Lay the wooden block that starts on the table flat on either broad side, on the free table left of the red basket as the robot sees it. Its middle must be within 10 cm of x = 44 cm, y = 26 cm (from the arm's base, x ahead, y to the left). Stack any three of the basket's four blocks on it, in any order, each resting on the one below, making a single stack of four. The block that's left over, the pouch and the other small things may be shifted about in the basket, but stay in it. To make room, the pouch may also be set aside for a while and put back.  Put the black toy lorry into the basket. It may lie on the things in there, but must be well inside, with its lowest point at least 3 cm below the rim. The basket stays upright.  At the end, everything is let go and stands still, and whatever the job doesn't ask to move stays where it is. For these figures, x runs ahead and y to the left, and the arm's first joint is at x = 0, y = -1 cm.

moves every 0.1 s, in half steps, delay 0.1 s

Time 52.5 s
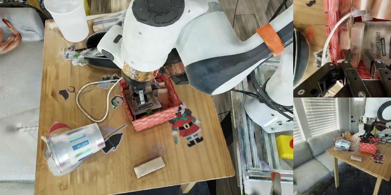C563 R491646326485598513526516405029e609540345

R492510491493494501500
R495510494493496501500
R497508494
R500504497
hold
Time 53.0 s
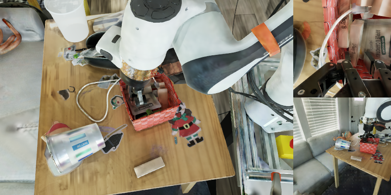C563 R490647325484598509528513405029e608540345

hold
hold
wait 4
R503500500500500500492
R503500500500500500492
R503500500501500499494
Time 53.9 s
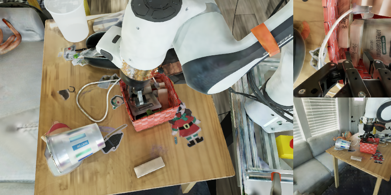C563 R489648325484598508528513405021e608540345

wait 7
R503500500
R503502500
R503502500
hold
R503502503500502500480
R503502503500502500480
